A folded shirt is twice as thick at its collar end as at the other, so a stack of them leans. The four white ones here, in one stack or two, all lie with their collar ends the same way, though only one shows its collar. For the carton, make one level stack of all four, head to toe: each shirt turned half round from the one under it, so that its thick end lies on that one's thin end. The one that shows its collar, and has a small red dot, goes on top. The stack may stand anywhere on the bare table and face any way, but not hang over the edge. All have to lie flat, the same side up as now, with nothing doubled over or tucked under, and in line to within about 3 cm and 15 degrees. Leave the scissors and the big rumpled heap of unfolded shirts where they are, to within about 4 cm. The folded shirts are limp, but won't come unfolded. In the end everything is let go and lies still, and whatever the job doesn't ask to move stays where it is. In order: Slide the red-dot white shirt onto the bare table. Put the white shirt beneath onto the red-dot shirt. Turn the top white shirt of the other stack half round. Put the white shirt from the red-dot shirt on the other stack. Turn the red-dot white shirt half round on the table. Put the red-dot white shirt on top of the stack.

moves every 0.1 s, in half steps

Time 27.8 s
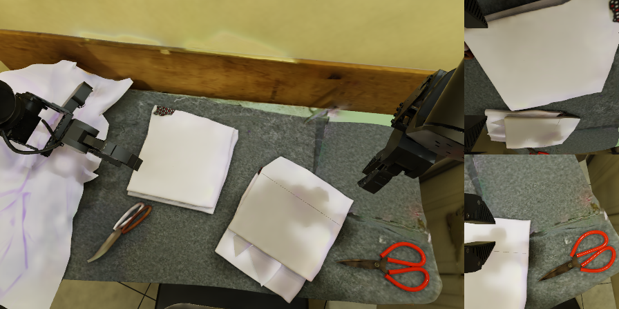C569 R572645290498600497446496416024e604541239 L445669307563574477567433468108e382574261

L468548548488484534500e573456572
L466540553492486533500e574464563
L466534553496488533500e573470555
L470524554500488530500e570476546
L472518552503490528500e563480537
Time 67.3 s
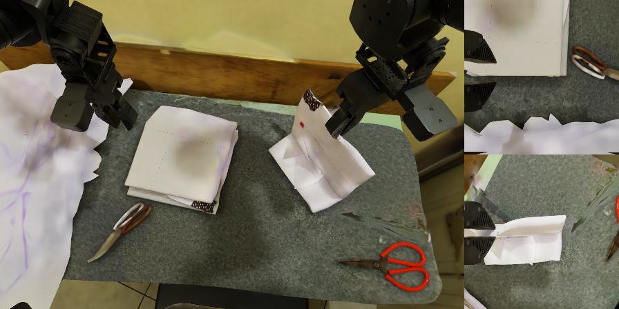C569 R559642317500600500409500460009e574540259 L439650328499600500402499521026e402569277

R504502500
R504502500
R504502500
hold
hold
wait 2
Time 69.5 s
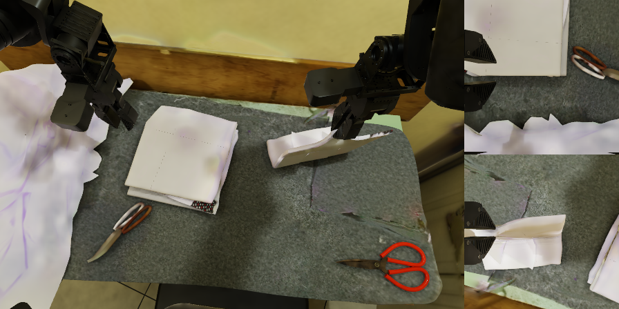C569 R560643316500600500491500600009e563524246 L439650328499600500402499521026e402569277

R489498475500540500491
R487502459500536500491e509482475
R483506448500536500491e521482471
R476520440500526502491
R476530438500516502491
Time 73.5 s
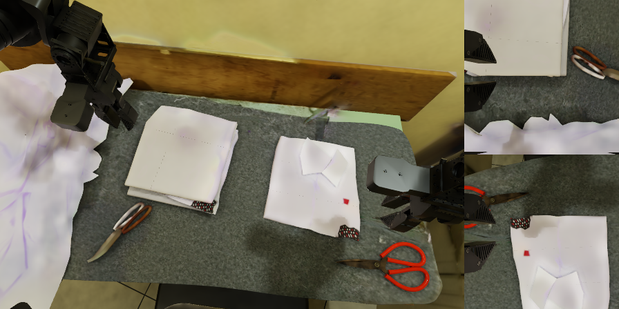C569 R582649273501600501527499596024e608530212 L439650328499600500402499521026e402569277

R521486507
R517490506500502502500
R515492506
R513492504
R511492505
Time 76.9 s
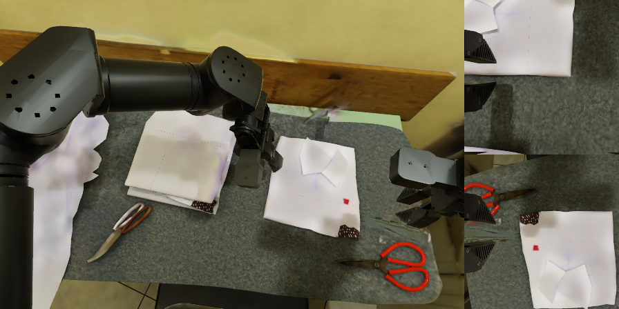C569 R588646275501600501528499596024e610531208 L526680310531595498407531522026e443576290

L502506500
L502508498e494526503
L500508498e491530505
L504506498
L504504500
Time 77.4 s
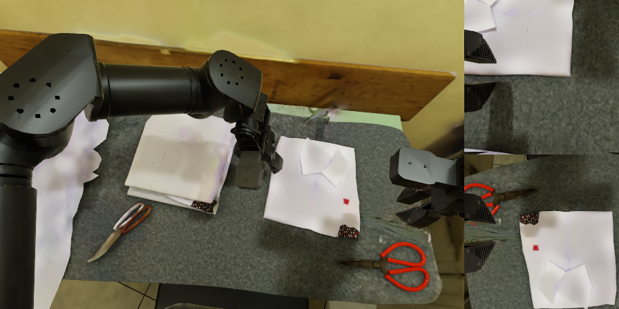C569 R588646275501600501528499596024e610531208 L526681310531595497407531522026e442580290

L502506502
L502506502500502500500e496524502
L502506500e494526503
L504504498
L502504500
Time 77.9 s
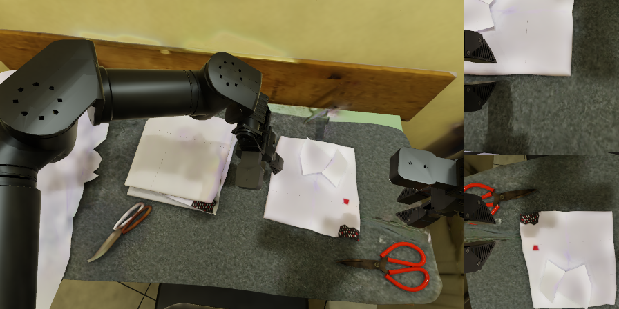C569 R588646275501600501528499596024e610531208 L527682310531595497408531523026e442583291

L500506502
L502506500
L502506498e496522500
L502506500e494526501
L502506500
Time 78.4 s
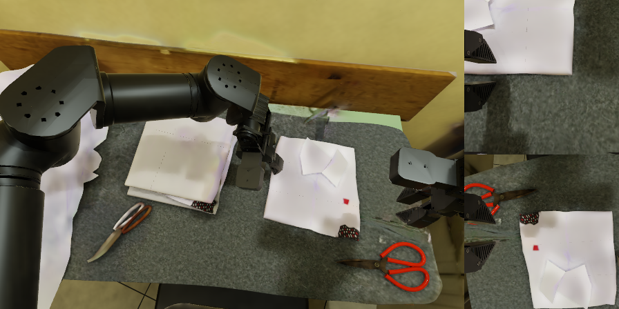C569 R588646275501600501528499596024e610531208 L527684310531595497408531523026e441586291

L502504500
L500504500
L502506500
L502506500
L502506500e498522500
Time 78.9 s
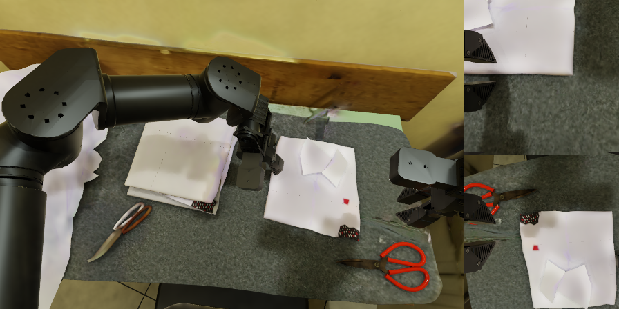C569 R588646275501600501528499596024e610531208 L527685310531595497408531523026e441587291

L502506500e498524500
L502506498
L500504500
L500504502
L500506500
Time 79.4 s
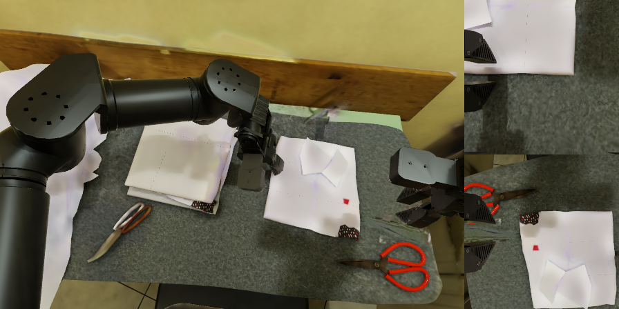C569 R588646275501600501528499596024e610531208 L528686310531595497408531523026e441590291

L502506498
L502506498e502520500
L502506500498500502500e502522500
L502506500
L504504500
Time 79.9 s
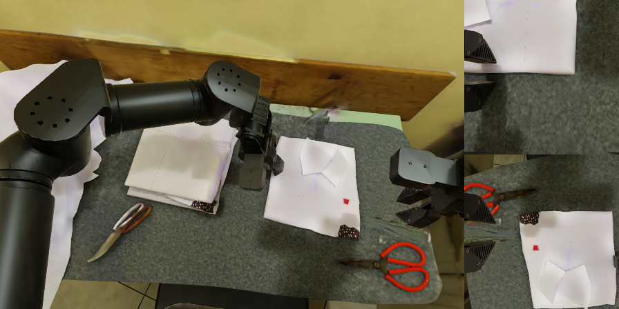C569 R588646275501600501528499596024e610531208 L528688310530595497407530522026e442593291

L504506498
L502506498
L502504500
L502504500
L502506498e496518499
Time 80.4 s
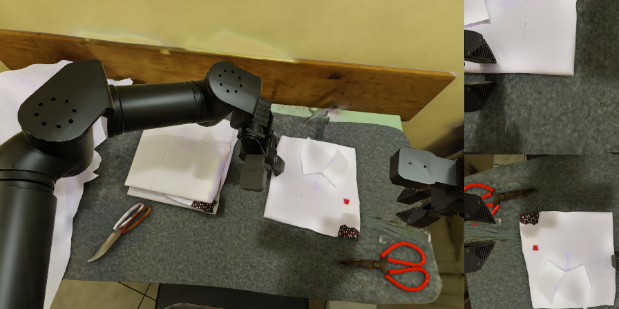C569 R588646275501600501528499596024e610531208 L528689310530595497407530523026e442594291

L502508498e496520499
L502506498
L500504500
L500506500
L500508500
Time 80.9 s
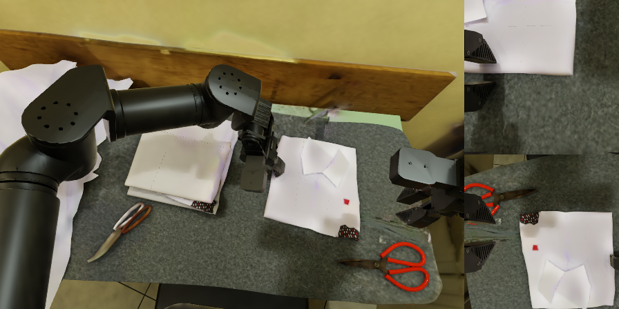C569 R588646275501600501528499596024e610531208 L529690310530595497407530522026e442596290

L502508500
L500500500
L500500500
hold
hold
L502498500500500500490
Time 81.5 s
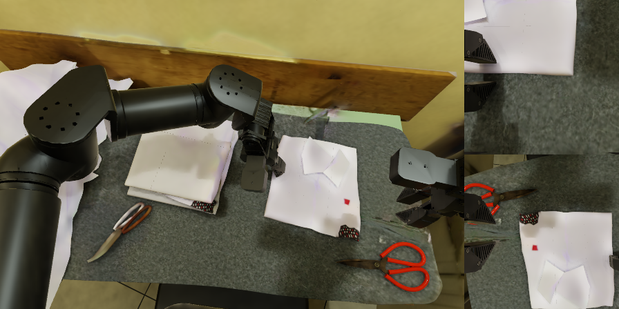C569 R588646275501600501528499596024e610531208 L529690310530595497407530522026e443596290

L506496497500500500490
L506494497500500500476
L506494499500500500481
L502498502500500500489
L500500500500500500491
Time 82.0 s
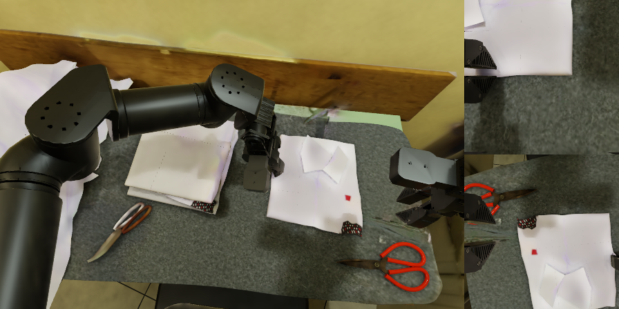C569 R588646275501600501528499596024e610531208 L530689310530595496407530522009e443596290

L500500500500500500491
L500500500500500500491
hold
hold
L486454504502500502491
L473408507503500506491
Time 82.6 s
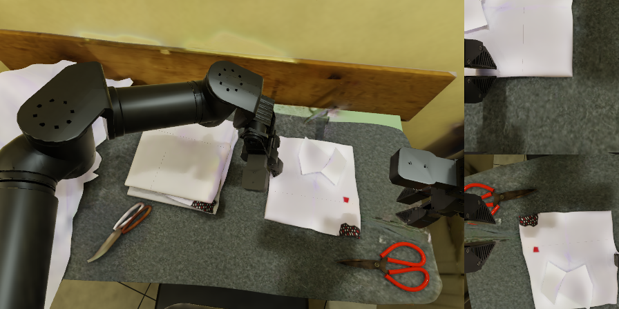C569 R588646275501600501528499596024e610531208 L528684310528596496407528522009e441593290

L468384518504500503491
L464388517502502504491
L456392516499502506491
L454392518499502506491
L446396523501502506491
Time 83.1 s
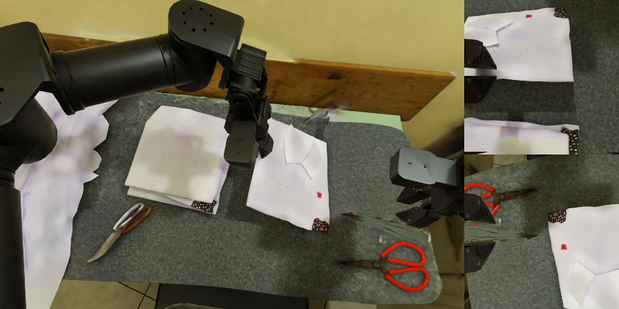C569 R588646275501600501528499596024e610531208 L517656312523597495406523524009e433579290

L440398524501502506491
L433404525501502506491
L429410527503502506491
L444446521
L466478514
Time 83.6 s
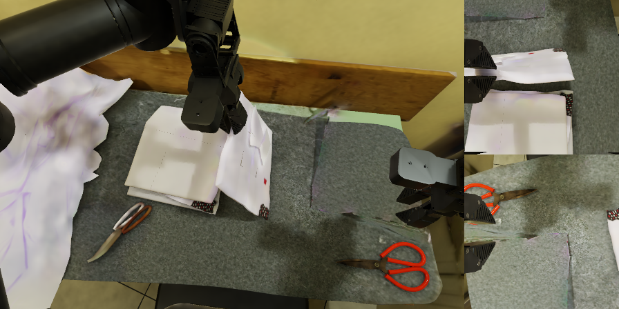C569 R588646275501600501528499596024e610531208 L502637317518598495405519526009e426570287

L471492508
L471490508
L471490510
L471492510502500502491
L471492510
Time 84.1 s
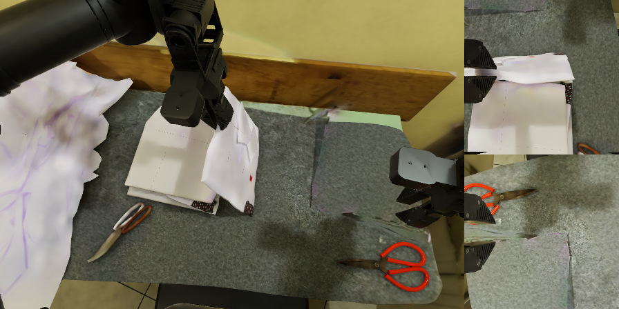C569 R588646275501600501528499596024e610531208 L495635319517598496405518526009e422570286

L473492507
L473496507
L471500508
L469502508500498502491
L469502510
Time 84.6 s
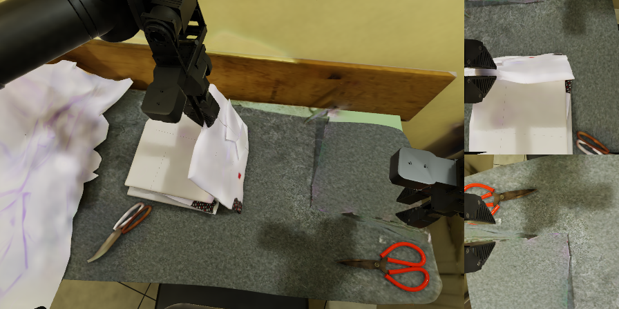C569 R588646275501600501528499596024e610531208 L489635320517599496405517526009e419570285

L471500508
L469500510
L467502510
L469502508500500502491
L471506508
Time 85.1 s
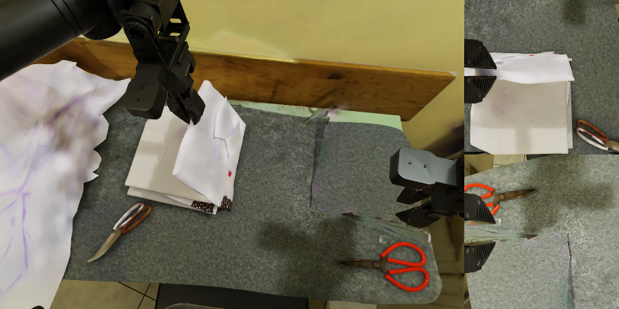C569 R588646275501600501528499596024e610531208 L481635322516599496405516526009e415571284

L473508507500500504491
L471512508
L470512506
L469512508500498502491
L471512508
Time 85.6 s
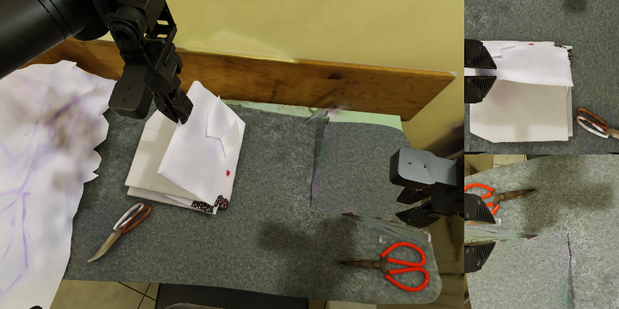C569 R588646275501600501528499596024e610531208 L474638324513599497404514526009e413572284

L470512506500500502491
L472510505
L474514505500500504491
L474518505
L476520505500498504491
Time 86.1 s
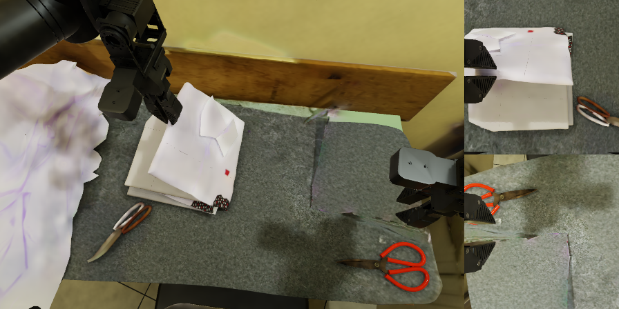C569 R588646275501600501528499596024e610531208 L469641325511599497404511527009e411573283

L474520505
L476520505500500504491
L474520505
L476520505500500504491
L476520505
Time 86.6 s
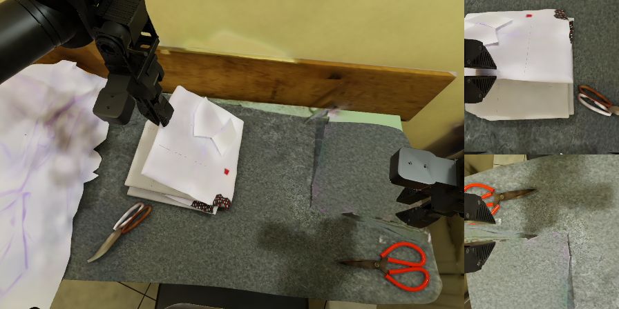C569 R588646275501600501528499596024e610531208 L463646327508600498404508526009e409576283

L480518502
L478520505500498502491
L476520505
L476520505500500502491
L476520505
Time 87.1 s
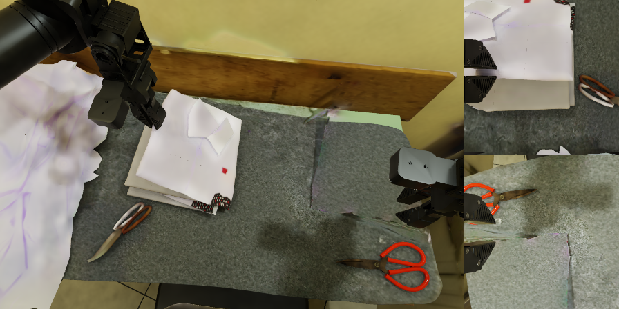C569 R588646275501600501528499596024e610531208 L457651328505600499404506526009e407578282

L478520505500500502491
L476520505
L480518504500500502491
L480520504500498504491
L482522504
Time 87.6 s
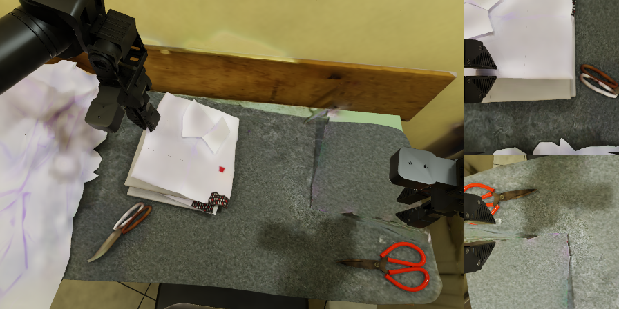C569 R588646275501600501528499596024e610531208 L452656329503600499404503526009e407581282

L480524504
L480524502500500502491
L480522502
L482522502
L480524504502500502491
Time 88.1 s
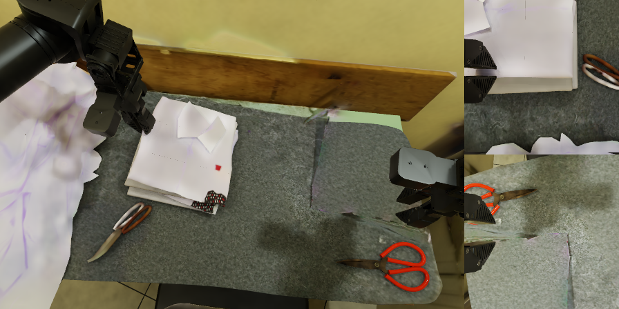C569 R588646275501600501528499596024e610531208 L447662331501600500404501527009e406584282

L480522504
L486524502
L488526501
L488528499e502502502
L490528501e502502502
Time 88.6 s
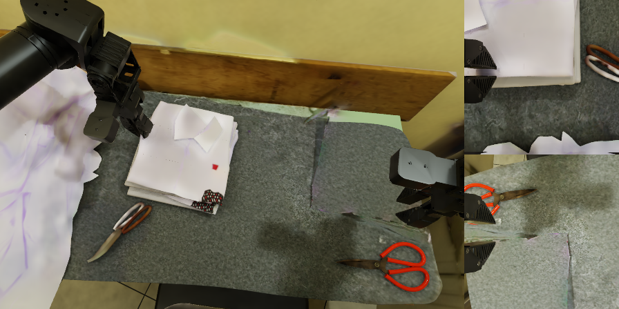C569 R588646275501600501528499596024e610531208 L444669331501600500404501527009e405586282

L486526504500498502491
L490528501
L492528501
L490526501
L494514501500500502517
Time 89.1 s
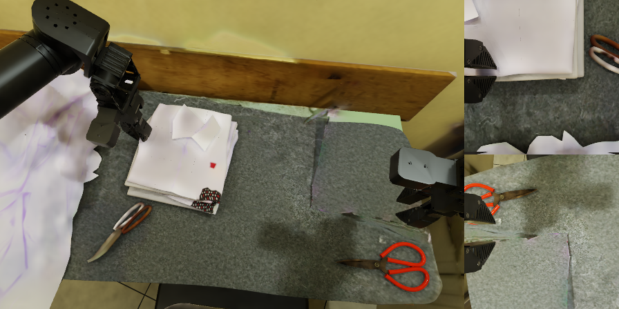C569 R588646275501600501528499596025e610531208 L442675332500600501404500526010e405589282

L496502500498500502517
L498492500500500500515
L500484500500500500506
L496460500
L492440503
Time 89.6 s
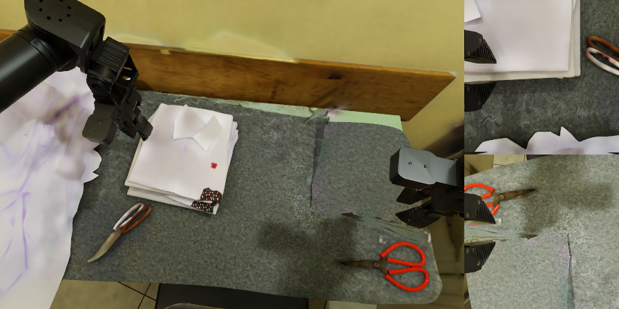C569 R588646275501600501528499596025e610531208 L441670331500600500404500526025e405586281

L482412502501500496528
L471396496499500492528e482436484
L458394485499498490540e471434473
L451398476499498490540
L464442484499498494530
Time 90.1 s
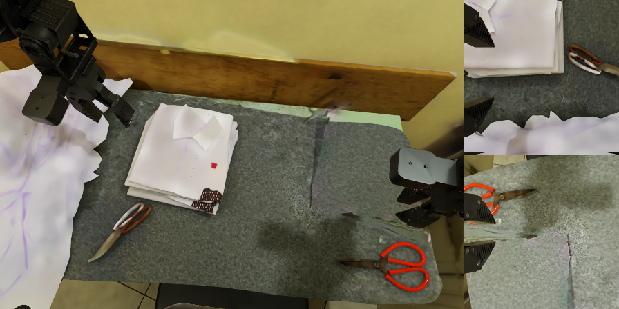C569 R588646275501600501528499596025e610531208 L435647328508600498404508526069e399574277

L486482498502500500517
L498502498500502500506
hold
hold
hold
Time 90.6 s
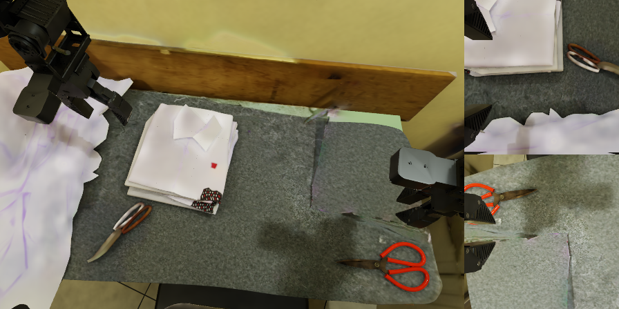C569 R588646275501600501528499596025e610531208 L434645328508600498404508527086e398573276

hold
hold
hold
hold
hold
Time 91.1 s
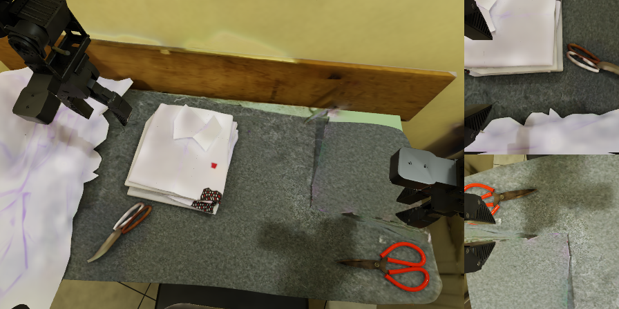C569 R588646275501600501528499596025e610531208 L433645327508600498404508527086e398573276

hold
hold
hold
hold
hold
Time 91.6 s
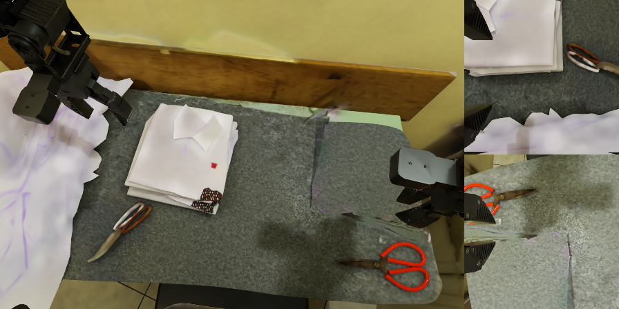C569 R588646275501600501528499596025e610531208 L433645327508600498404508527086e398573276

done
